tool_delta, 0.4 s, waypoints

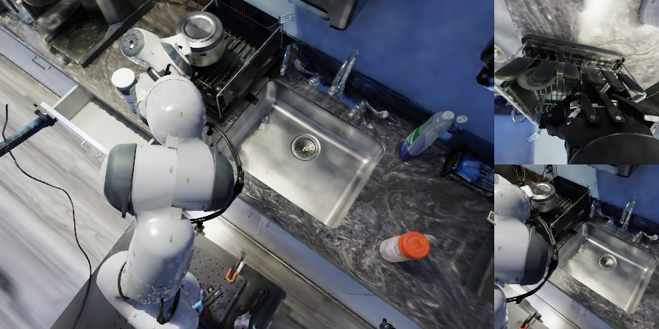R -210 889 694, 20 87 45, -91 -1 41, 24. Camera 1240, 0 93 36, 100 0 0

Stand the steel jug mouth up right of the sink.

R458494467502500501476
